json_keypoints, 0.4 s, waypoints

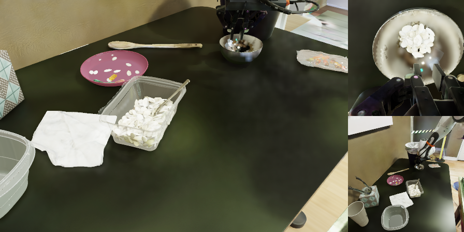R 579 -353 77, 21 -18 -96, 66 75 1, 24. Camera 67 311 435, 60 -50 -62, -65 -76 -1
{"arm": {"points": [554.1, -331.9, 191.9, 564.9, -369.2, 76.3, 593.9, -336.5, 76.7]}}

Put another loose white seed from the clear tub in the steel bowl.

{"arm": {"points": [544.6, -327.2, 259.0, 542.2, -373.5, 142.6, 590.3, -319.4, 142.6]}}
